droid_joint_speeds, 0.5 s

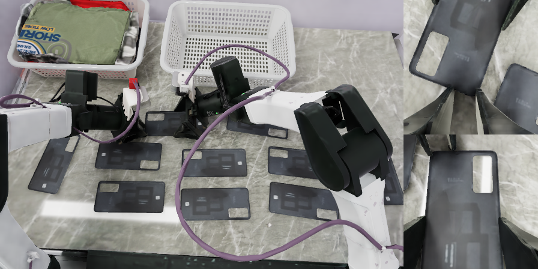R joints 31 135 87 6 -53 -36, 400 74 19, -2 92 -40, 100 2 0, 76. L joints -6 108 55 -4 47 47, 374 162 22, 28 -76 -58, -93 -37 4, 24. Camera 9 12 702, 46 0 -89, 1 -100 0

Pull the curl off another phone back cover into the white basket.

[0.00, 0.00, 0.00, 0.00, 0.00, 0.00, 0.27, 0.00, 0.00, 0.00, 0.01, 0.00, 0.01, 0.72]
